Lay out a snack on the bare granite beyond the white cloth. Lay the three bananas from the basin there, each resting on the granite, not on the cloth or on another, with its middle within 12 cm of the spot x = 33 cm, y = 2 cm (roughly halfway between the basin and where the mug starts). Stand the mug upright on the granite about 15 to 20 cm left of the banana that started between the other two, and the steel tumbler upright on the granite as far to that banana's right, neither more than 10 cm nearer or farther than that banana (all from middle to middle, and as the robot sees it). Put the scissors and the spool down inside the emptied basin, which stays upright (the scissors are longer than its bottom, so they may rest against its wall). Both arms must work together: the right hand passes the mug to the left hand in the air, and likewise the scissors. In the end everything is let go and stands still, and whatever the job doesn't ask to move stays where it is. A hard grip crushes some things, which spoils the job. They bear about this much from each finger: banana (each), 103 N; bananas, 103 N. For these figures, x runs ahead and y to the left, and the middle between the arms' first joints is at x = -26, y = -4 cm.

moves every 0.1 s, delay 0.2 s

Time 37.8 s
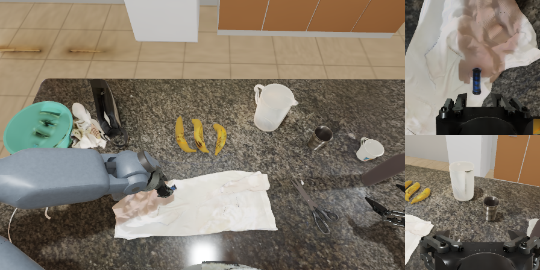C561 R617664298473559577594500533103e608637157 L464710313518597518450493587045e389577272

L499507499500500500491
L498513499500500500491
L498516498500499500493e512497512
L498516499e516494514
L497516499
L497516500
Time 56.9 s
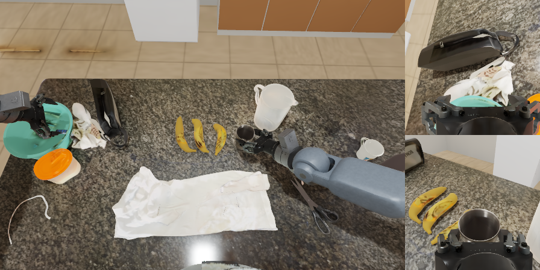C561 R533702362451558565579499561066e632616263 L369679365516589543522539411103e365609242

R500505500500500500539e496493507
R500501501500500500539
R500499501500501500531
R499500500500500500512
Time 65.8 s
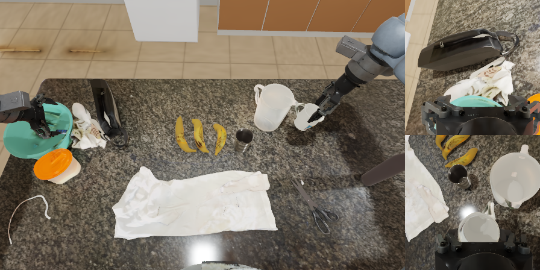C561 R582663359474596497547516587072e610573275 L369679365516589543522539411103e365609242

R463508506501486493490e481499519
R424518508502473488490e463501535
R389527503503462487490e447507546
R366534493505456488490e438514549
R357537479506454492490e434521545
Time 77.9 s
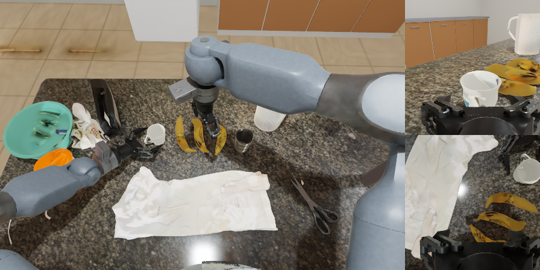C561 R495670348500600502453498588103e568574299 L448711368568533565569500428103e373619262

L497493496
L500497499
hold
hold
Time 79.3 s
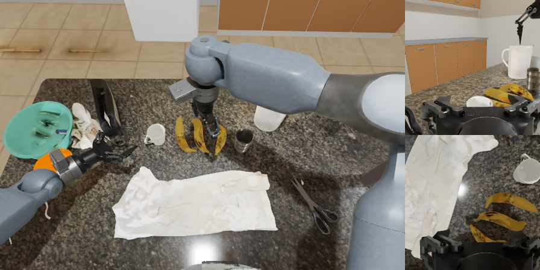C561 R495670348500600502453498588103e568574299 L432684353571520568569500428103e363613232

hold
hold
R501501501e502501500
R506503501499501502500e508504500
R512506502498503504500e518507500
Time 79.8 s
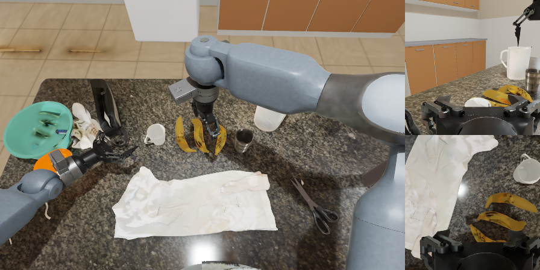C561 R495670348500600503453498588103e569574299 L433683352571520567569500427103e363613231

R519510501498506506500e528511499
R523514499497507507500e535514497
R528517498496508508500e541518494
R532520497496509510500e547522491
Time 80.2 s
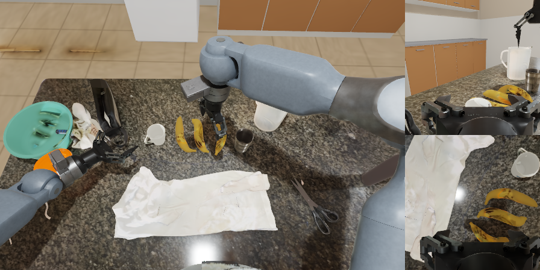C561 R501673350494600502458496591103e577577298 L433683353571520567569500427103e363613231

R537523495496511511500e553525485
R541525491496513511500e556527479
R543526488496514511500e557529472
R546528484497515512500e558531465
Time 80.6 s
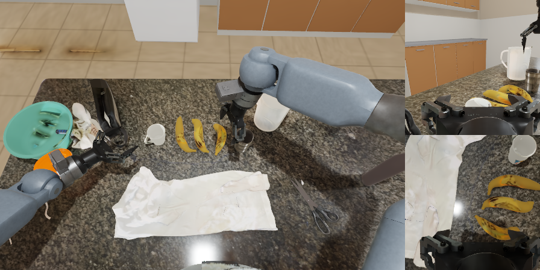C561 R516680350480598499473495596103e597586293 L433683353571520568569500427103e363613231

R548529481497517512500e557532457
R548528476497518511500e553531450
R548527472497519510500e548530443
R549526468498519509500e543527437
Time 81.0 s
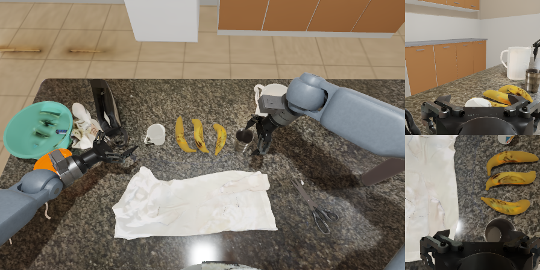C561 R536691345464593503497495600103e620598277 L433683353571520568569500427103e363613231

R549525466498520508500e536524431
R547522463498521508500e529520427
R546519461499521506500e522515424
R544517458499520504500e514510423
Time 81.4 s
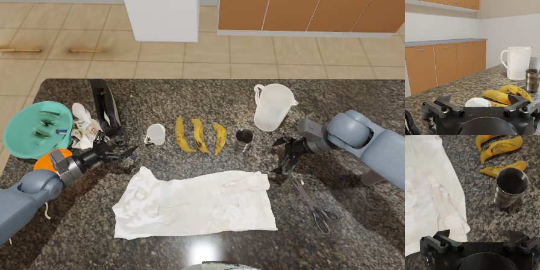C561 R557702334456589514527499596103e636608251 L433683353571520568569500427103e363613231

R541514457500520504500e507506425
R539511458500520503500e500501427
R537509457499519501500e495497431
R532505460500517500500e490496437
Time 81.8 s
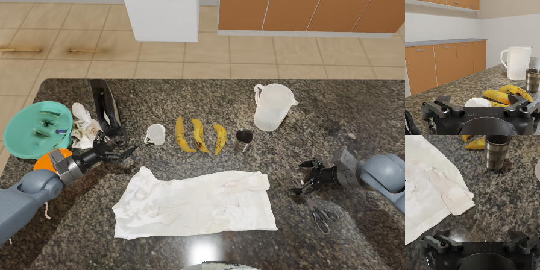C561 R577708318457586528555500584103e641612220 L433683353571520568569500427103e363613231

R529502463500516500500e486492443
R526502465499515500500e484490450
R522500469500513499500e484490457
R518499473500511498500e484491464
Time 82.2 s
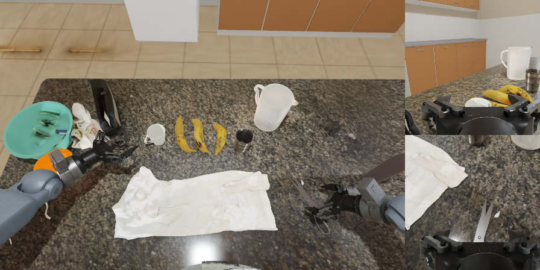C561 R592711303465586537574500567103e638610195 L433683353571520568569500427103e363613231

R513498478499508499500e486492472
R508498484500506499500e490494481
R505499491500504499500e493496488
R500499495e498498496
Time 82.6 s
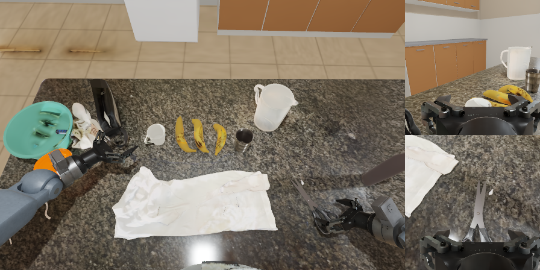C561 R600710293473587542583498556103e632607182 L433683353571520568569500427103e363613231

hold
hold
hold
hold
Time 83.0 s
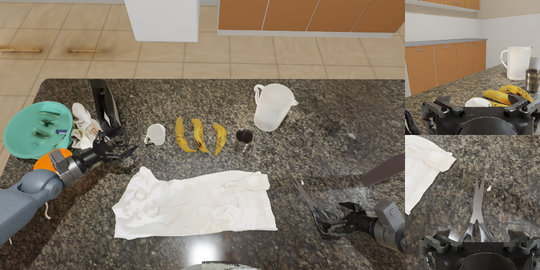C561 R600710292475587542584498554103e631606179 L433683353571520568569500427103e363613231

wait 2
R498505502500500500460
R497510504500500500460
R496513505500499501467
R497513505500499500486e505512507
R498513505e504513507
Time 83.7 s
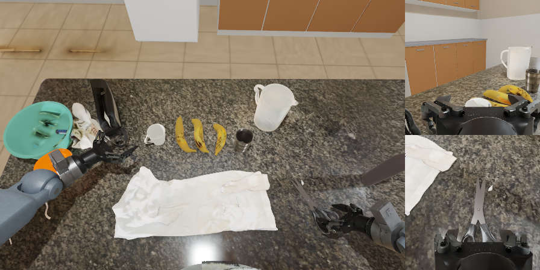C561 R599713293474587542584498555064e632607181 L433683353571520568569500427103e363613231

R497512506
R498512506
R497512506
R498510505
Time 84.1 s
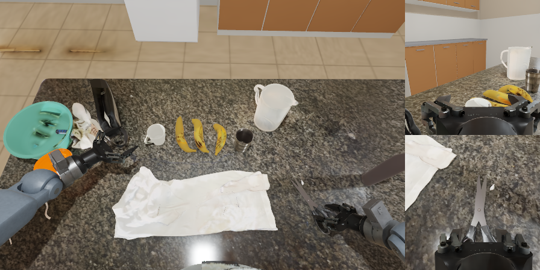C561 R598718294474587542584498555060e634610185 L433683353571520568569500427103e363613231

R499507503
R500504502500500500460
R501502501500500500460
R501500501500500500460
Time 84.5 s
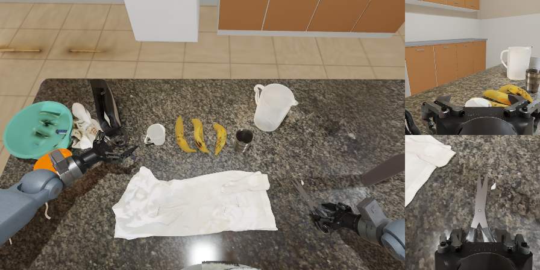C561 R597721296474587542583498555055e635610188 L433683353571520568569500427103e363613231

R501501500500500500466
R501501500500500500466
R501501500500500500466
R501494500
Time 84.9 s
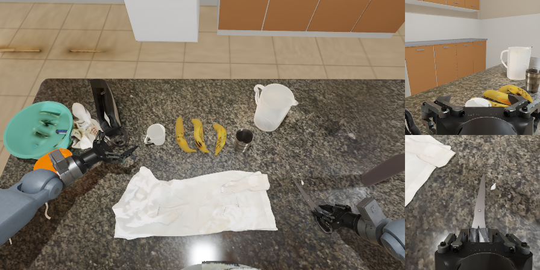C561 R597721296474587542583498555035e635610188 L433683353571520568569500427103e363613231

R501488500
R500484502
R498484502
R498489502
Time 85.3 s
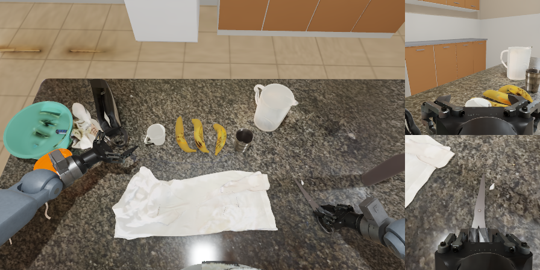C561 R598719296474587542584499555035e635610187 L433683353571520568569500427103e363613231

R499495501
R499498501
hold
R499499501
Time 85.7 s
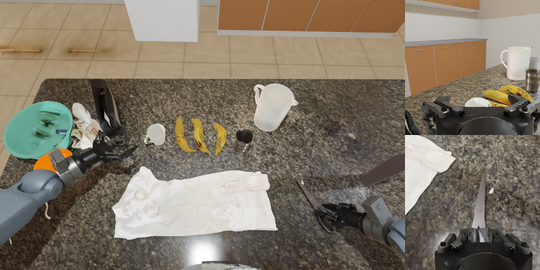C561 R597716296474587542584498555035e634610186 L433683353571520568569500427103e363613231

R499499501
R499499501
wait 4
R497499502500499501490e501501503
R489498509500496501490e506502512
R478496519501491502490e511504526
R467493527501487503490e514505539
R459490532501484503490e515505550
R451486536501481503490e514504560
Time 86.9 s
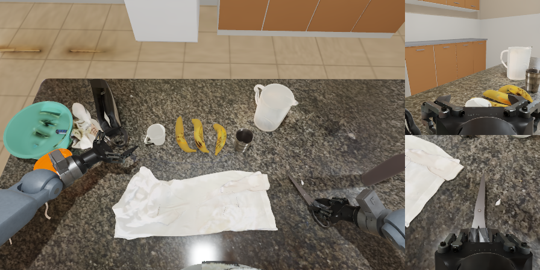C561 R588714302467586539576500565035e637612196 L433683353571520568569500427103e363613231

R444484536501478502490e510502568
R439481534502476502490e505499574
R435479529501475501490e498496576
R435479523501476500490e491491578
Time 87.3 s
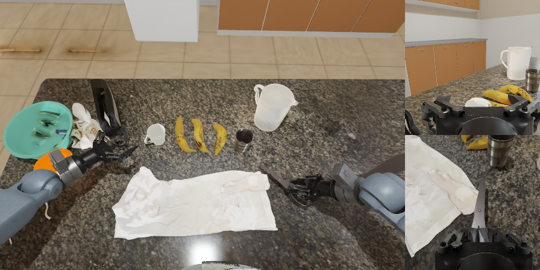C561 R568708315454584530556501583035e641612218 L433683353571520568569500427103e363613231

R435477520502476499490e484485576
R437478513501476498490e477484571
R441479507500477497490e473483566
R448480504501480497490e471482556
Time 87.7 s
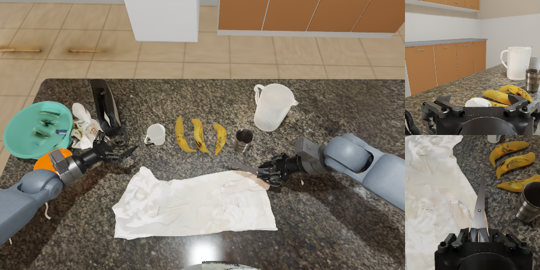C561 R540699323447584513523500597035e637608249 L433683353571520568569500427103e363613231

R456483501501483497490e471483545
R464487498500487497490e474485536
R474491498500490497490e479488526
R486495499500494498490e487493515
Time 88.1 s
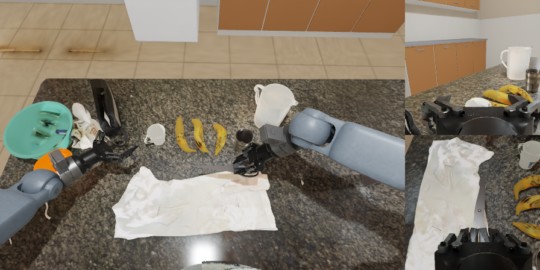C561 R517691323449586497492499600035e625602271 L433683353571520568569500427103e363613231

R495498501e495497505
hold
hold
hold
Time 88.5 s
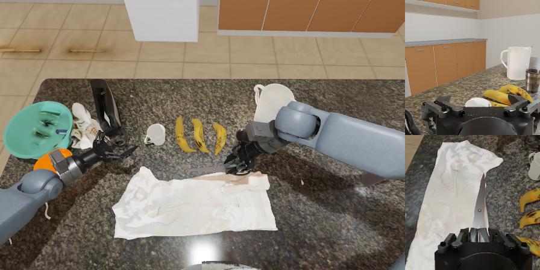C561 R513690322451587494486499599035e621599277 L433683353571520568569500427103e363613231

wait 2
L521497500498504500500e501498509
L573491494495516503500e505491531
L629483476492530509500e512478556
L650482448491539516500e521465568
L628491426493538522500e528456564
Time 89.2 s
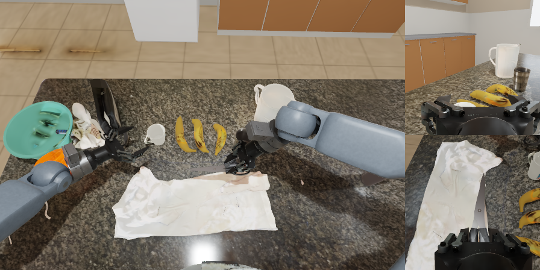C561 R513690322451587495487499599035e621599277 L451683350579527555558498418103e365610239

L587501423496532523500e530455549
L544505445498520517500e522468528
L515503476499508507500e509486510
L502502494
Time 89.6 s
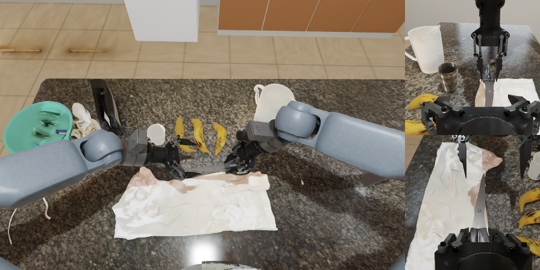C561 R513689322451587495487499599035e621599277 L496681325583555512514500401103e374595261

hold
hold
hold
L503504501500500500460
L506508501500500500460
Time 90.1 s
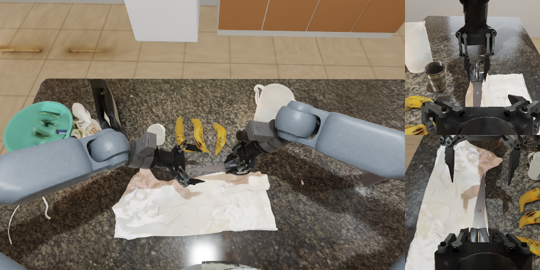C561 R513689322451587494487499599035e621599277 L498681321581558508510500400103e376592264

L508510501500500500460
L509509502500500500472
L509509502500501500484
L508509502500501500493
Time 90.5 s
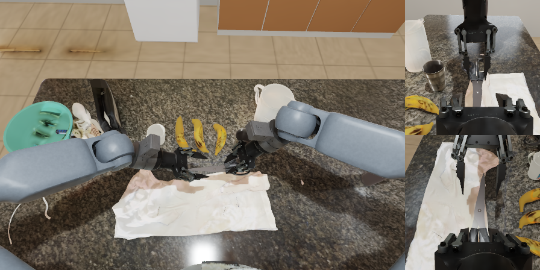C561 R513689322451587494487499599035e621599277 L501684321581558508510500400058e378593267

L507509502
L507507502
L506505501
L503502501
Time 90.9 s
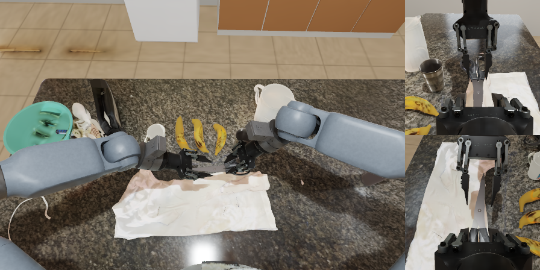C561 R513689322451587494487499599035e621599277 L504688321581558507509500400047e381594271

L503502501
L504503502
L504503501
L504503501
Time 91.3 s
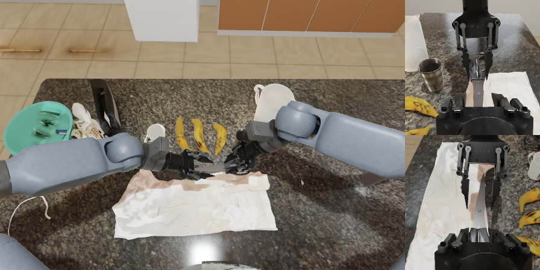C561 R513689322451587494487499599035e621599277 L505690321581558507509500400047e382594273

L504503501
L503502501
L501500501500500500460
L501499501500500500460
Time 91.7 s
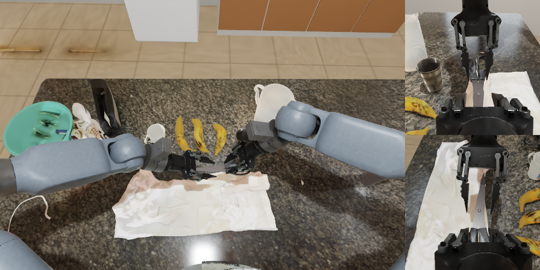C561 R513689322451587494487499599035e621599277 L506691322581558507509500400047e383595275

L501499501500500500464
L501500500500500500480
L501500500500500500481
L501499500500500500481
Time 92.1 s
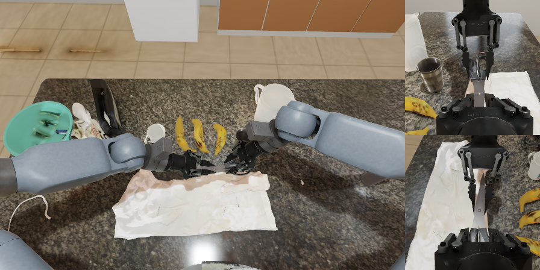C561 R513689322451587494487499599035e621599277 L506691322581558507509500400020e383595275

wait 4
R500500500500500500526
R500500500500500500526
R500500500500500500523
R500500500500500500508
hold
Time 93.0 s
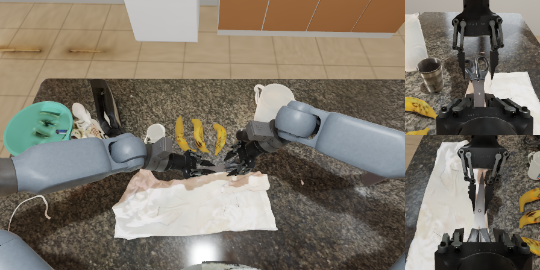C561 R514689322451587494487499599059e621599277 L507691322581558507509500400020e383595275

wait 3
R503495501
R506489501
R508486502
R509487502
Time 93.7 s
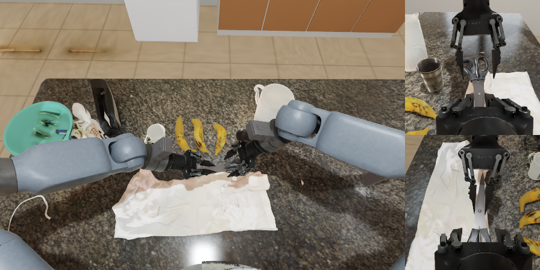C561 R514688322451587494486499599060e621599276 L507691322581558507509500400020e383595275

R509487502
R508487502e502486492
R508487503e502485493
R509488503
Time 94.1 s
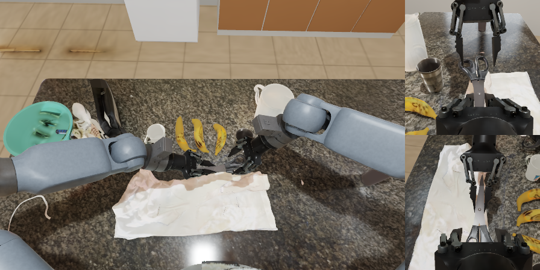C561 R517683323451587494486499599060e623596274 L507691322581558507509500400020e383595275

R506493501
R503498501
hold
hold
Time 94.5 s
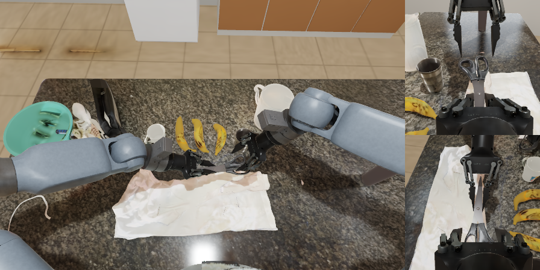C561 R519679323451587495486498599060e623593272 L507691322581558507509500400020e383595275

L489498519501494500490e496501495
L457491567502477500490e485502480
L403481622504455500490e472505461
L424486587503468500490e481504471
L387481588502461499490e479507463
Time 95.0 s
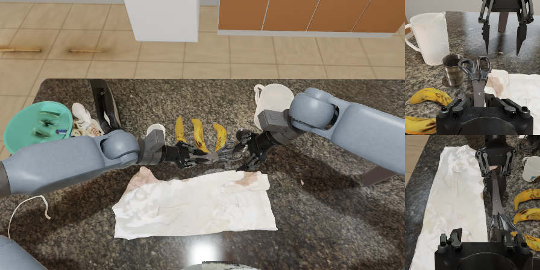C561 R519679323451587495487499599060e623593272 L489687347574558534540502409020e378596267

L316475599499440496490e471515444
L350481574502455498490e479513456
L345489534499458495490e484516457
L303496508494446489490e483525444
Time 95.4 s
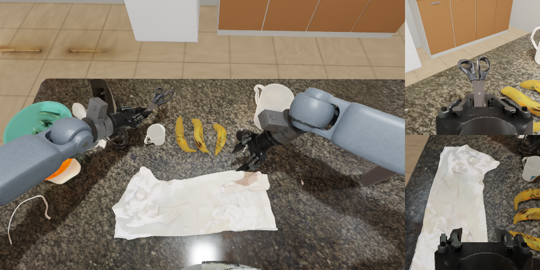C561 R519679323451587495487499599060e623593272 L439680379545556570584501446020e369600251

L343500502497460494490e488520457
L381511477496469493490e494519467
L388513465495468489490e495521465
L398517464495472492490e497520470
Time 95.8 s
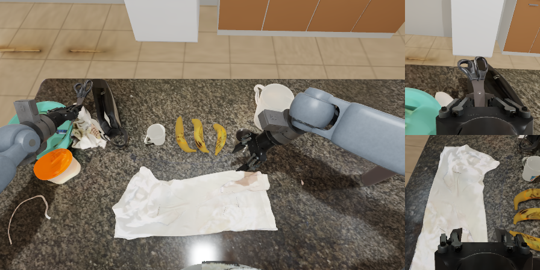C561 R519679323451587495487499599060e623593272 L377680382505558582599489501020e364607234

L462508484498490497490e499507489
L496496500
L500498501
hold
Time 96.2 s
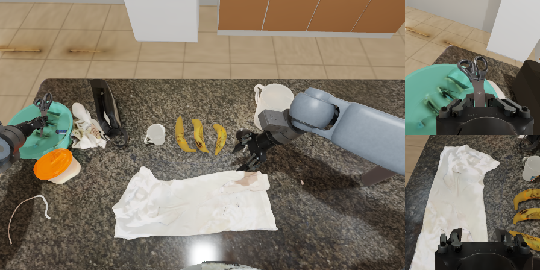C561 R519679323451587495487499599060e623593272 L348684372488562578594482530020e363613225

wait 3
L485521493491495501490e501491515
L462556478474487505490e505478544
L458559474471487508490e508478552
L476528486485494506490e506490529
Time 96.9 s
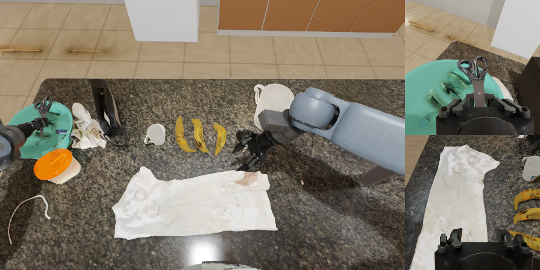C561 R519679323451587495487499599060e623593272 L341695368480574565591489540020e363610230

L490506496496498502490
L497501499
hold
hold
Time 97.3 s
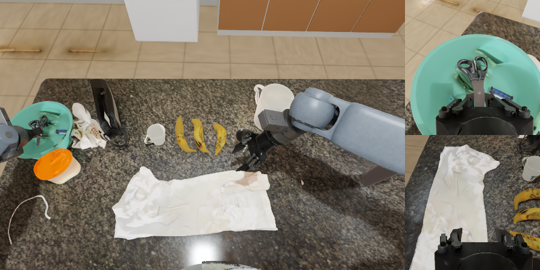C561 R519679323451587495487499599060e623593272 L335702364474580553589499546020e365606240

hold
L500505500
L500510500
L500512499
L500512499
L500512500
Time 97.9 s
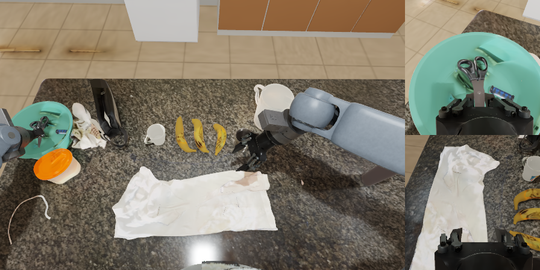C561 R519679323451587495487499599060e623593272 L335705364473580553589499546020e365606241

L500512500
L500510500
L500507500
L500503501501500500526
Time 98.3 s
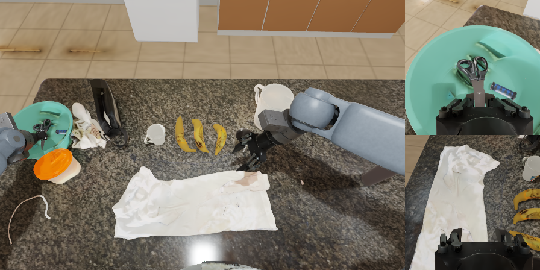C561 R519679323451587495487499599060e623593272 L335709364473581553589500546020e366606243

L500501500501500500526
L500501499500500500522
L500501499500500500507e501497502
hold
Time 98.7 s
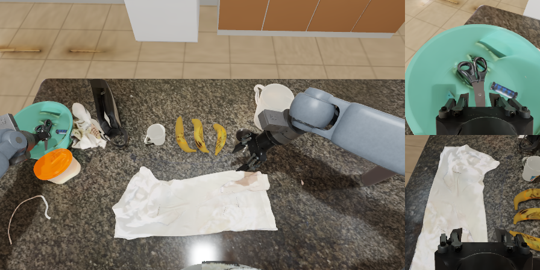C561 R519679323451587495487499599060e623593272 L335710364473580554589499546041e366606244

hold
hold
hold
L501495498
